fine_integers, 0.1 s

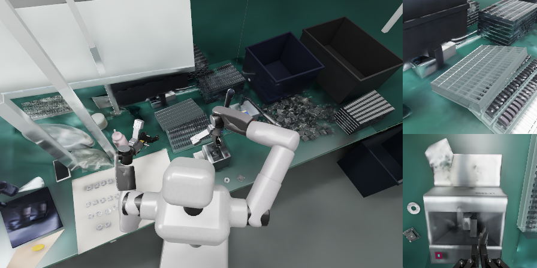R 414 -76 188, 0 -1 -100, 90 44 -1, 3. L 469 304 152, 79 -25 -56, -29 -96 2, 70. Camera -176 -31 1298, 51 3 -86, 8 -100 1
41381,-7567,18761,16650,26631,-125,256,46934,30408,15191,26195,-3800,13817,7040

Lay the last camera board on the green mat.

41450,-7308,19200,16585,26658,-23,0,46934,30408,15192,26195,-3800,13817,7040
